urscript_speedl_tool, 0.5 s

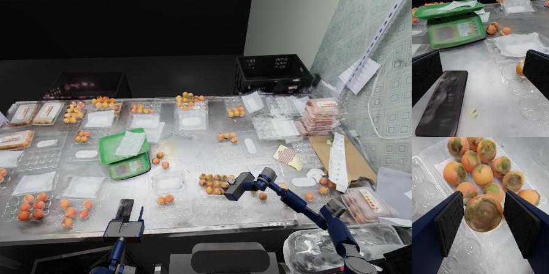R 131 1092 589, -37 82 43, 65 -10 75, 40. L -350 1064 440, -2 37 93, 100 4 1, 86. Camera 1200, 1 76 66, 100 -1 0

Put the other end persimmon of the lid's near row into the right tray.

speedl(in_tool([-0.259, 0.097, -0.171, 0.06, -0.49, -0.35]), a=5) # right
rq_move(152) # right
speedl(in_tool([0.000, 0.000, 0.000, 0.00, 0.00, 0.00]), a=5) # left
rq_move(0) # left
